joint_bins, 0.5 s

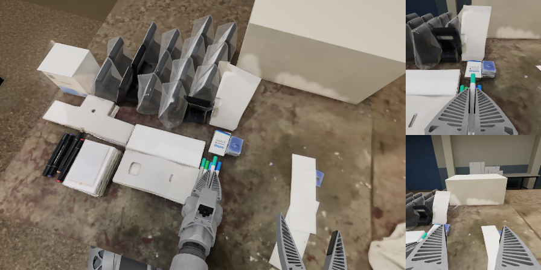R joints -145 -6 38 -160 47 -20 -15, 329 -458 224, 87 -32 -37, -36 -93 -5, 119. L joints 64 -17 53 -94 -25 50 51, 482 -267 72, 74 -28 -62, -36 -93 -1, 10. Camera 386 -205 710, 34 -7 -94, -8 -100 5

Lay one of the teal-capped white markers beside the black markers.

128 128 128 128 128 128 128 253 130 147 110 81 114 162 122 0
